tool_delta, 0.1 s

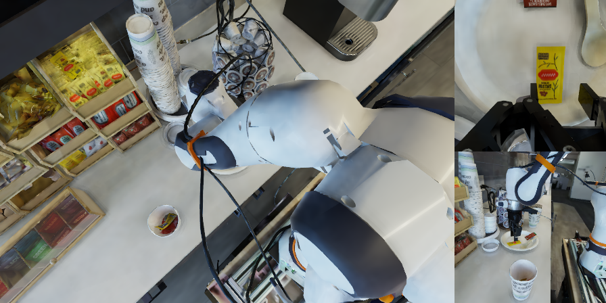R -54 832 307, -1 100 -2, -16 -2 -99, 49. Camera 882, 0 95 31, 100 0 0

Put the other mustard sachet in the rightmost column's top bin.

R500496531501502501501
